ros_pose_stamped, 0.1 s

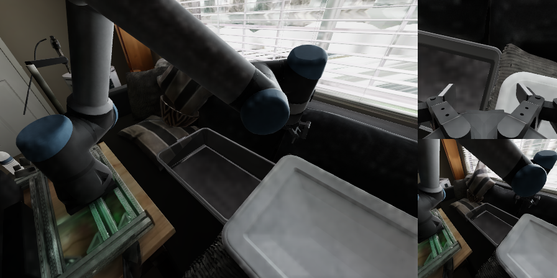R 555 -358 408, 28 17 -95, 25 -96 -10, 85. Camera 67 -539 782, 52 59 -62, 71 -70 -6
pose: {position: {x: 0.5554, y: -0.3584, z: 0.4082}, orientation: {x: -0.979, y: -0.118, z: -0.151, w: 0.068}}
gripper: {position: 0.0849}

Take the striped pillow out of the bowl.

pose: {position: {x: 0.6579, y: -0.2923, z: 0.4412}, orientation: {x: -0.957, y: -0.194, z: -0.191, w: 0.105}}
gripper: {position: 0.0850}
